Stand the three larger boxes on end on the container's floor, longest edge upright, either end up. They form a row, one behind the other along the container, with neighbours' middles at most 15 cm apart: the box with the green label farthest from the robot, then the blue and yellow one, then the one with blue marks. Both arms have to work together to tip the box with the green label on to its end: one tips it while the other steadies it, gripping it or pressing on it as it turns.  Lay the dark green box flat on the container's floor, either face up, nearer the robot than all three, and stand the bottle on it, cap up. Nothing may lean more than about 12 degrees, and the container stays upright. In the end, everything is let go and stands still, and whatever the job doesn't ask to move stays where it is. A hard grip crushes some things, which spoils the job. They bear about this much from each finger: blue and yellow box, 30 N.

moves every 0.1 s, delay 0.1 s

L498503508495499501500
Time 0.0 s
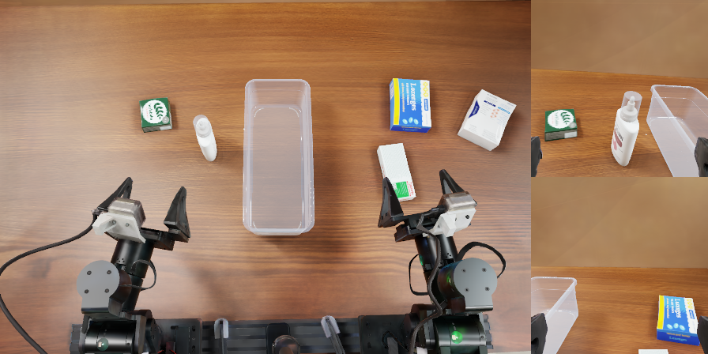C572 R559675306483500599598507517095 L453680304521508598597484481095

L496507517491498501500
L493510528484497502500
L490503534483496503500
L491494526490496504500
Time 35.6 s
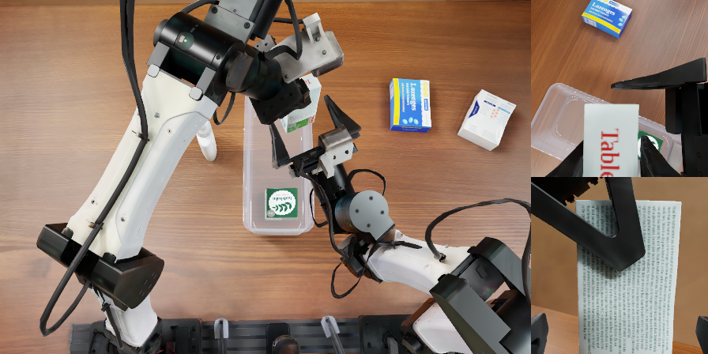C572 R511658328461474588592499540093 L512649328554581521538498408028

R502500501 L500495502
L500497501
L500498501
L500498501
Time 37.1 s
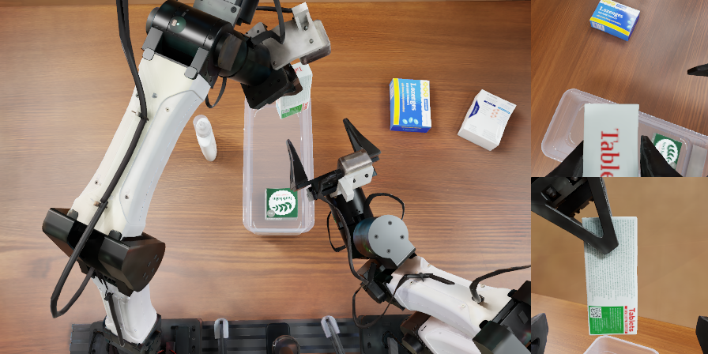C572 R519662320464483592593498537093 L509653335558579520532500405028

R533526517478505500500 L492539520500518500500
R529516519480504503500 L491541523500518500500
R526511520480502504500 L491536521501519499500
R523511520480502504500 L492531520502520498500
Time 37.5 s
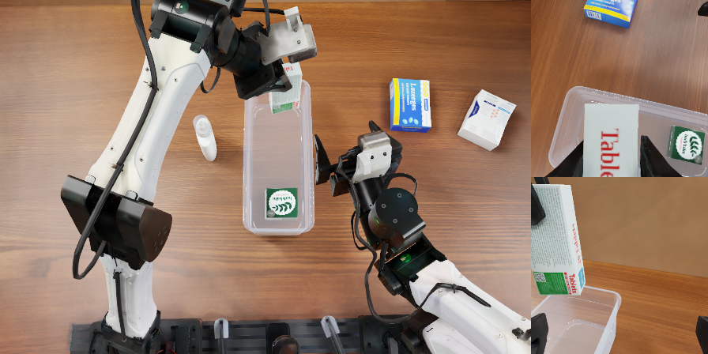C572 R532674326474513596597500526093 L506665343559580511520499402028

R522512520480501504500 L494527517502518498500
R521513521480501504500 L495524514502516498500
R521517522479502503500 L498515506502512498500
R521520523478502502500 L499507501502508497500
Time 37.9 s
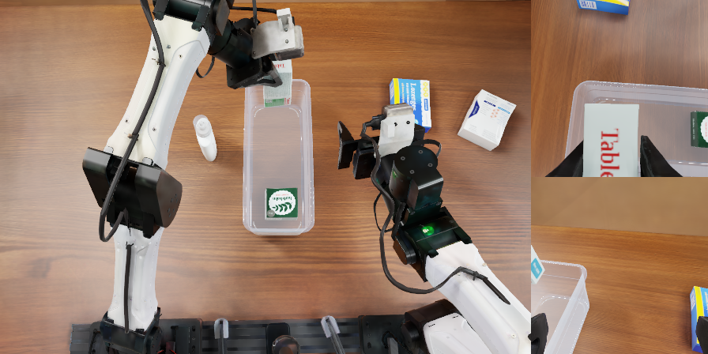C572 R543679333482537591598504518093 L504674350560580503506500400028

R522520523478502501500 L500502497501505498500
R524520524479502501500 L500502497499504498500
R524521524479502500500 L500502497499503498500
R524522523479502499500 L500502497499503498500
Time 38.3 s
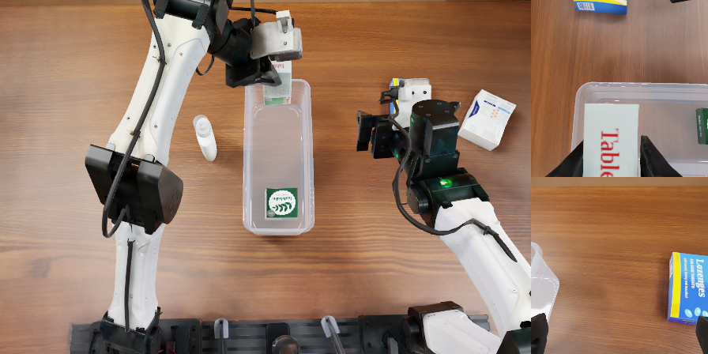C572 R554686340488561578599507509093 L504674350561579503502502400028

R525522524479502499500 L499504497
R526522524479503498500 L499505498
R527523525479503498500 L499505498
R526523524480503498500 L499506498
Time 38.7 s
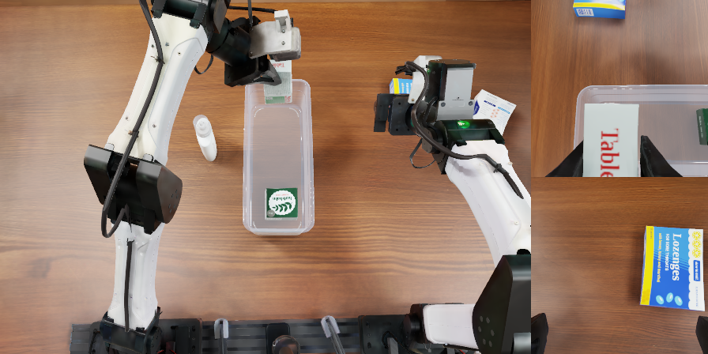C572 R563693346495581559600506502093 L504673350563578502500503400028

R519518518486502499500 L500506499
R516517515489502499500 L500505499
R515516512488502499500 L500504500
R516517513488502499500 L500502500
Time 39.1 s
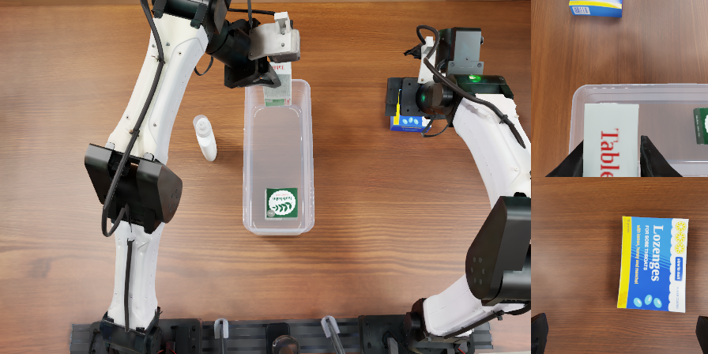C572 R569696352497590544600504498093 L504674350562578501500501400028

R515518511490502499500
R511515508493501499500
R509514506493501499500
R509514505493501499500
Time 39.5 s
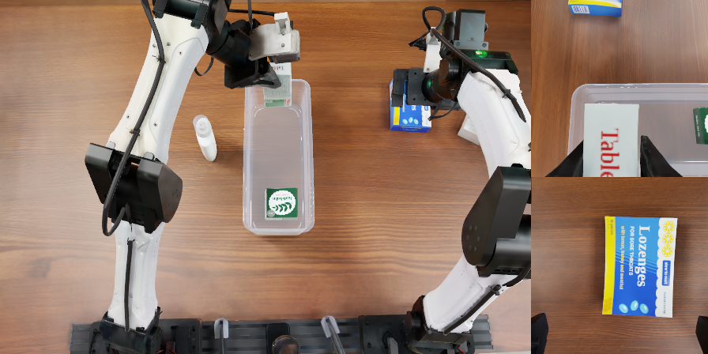C572 R573699355499593536600503496093 L504675350562578500500501400028

R510515506493502499500
R510516505493502499500
R509516505493502499500
R509516504494502499500
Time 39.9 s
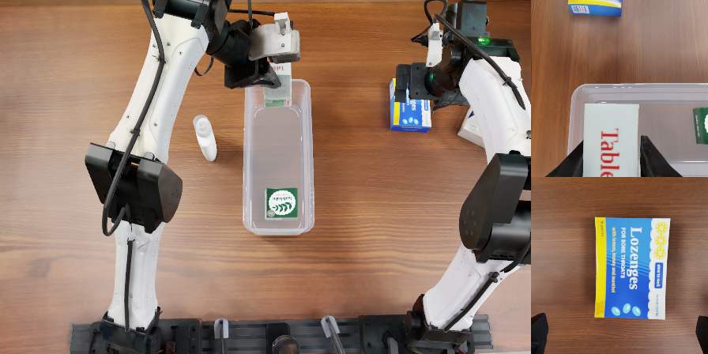C572 R575700357500595530600501495093 L504675350562578500500501400028

R507514502495501499500
R505513500496501500500
R503512500497501500500
R503512500
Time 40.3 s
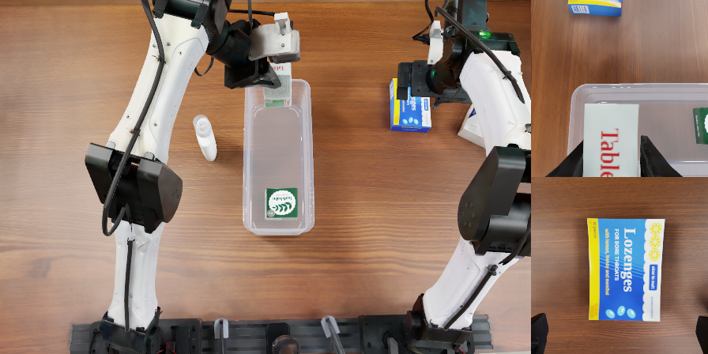C572 R577700358501596528600500494093 L504675350562578500500501400028

R503512500
R503512500
R502511499
R501506500
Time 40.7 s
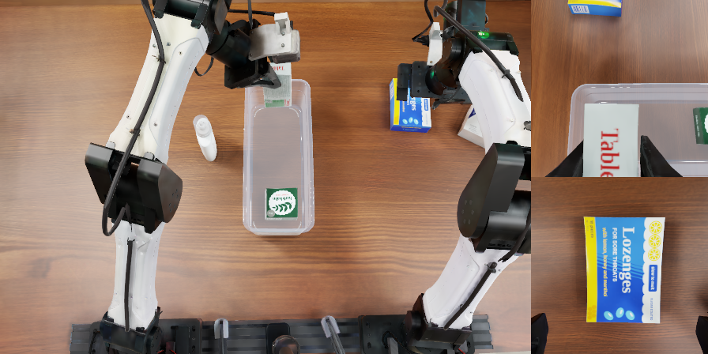C572 R577703358502597526600500493093 L504675350562578500500501400028

R500502500
hold
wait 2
R501511501 L500512501
R501522502 L500525501
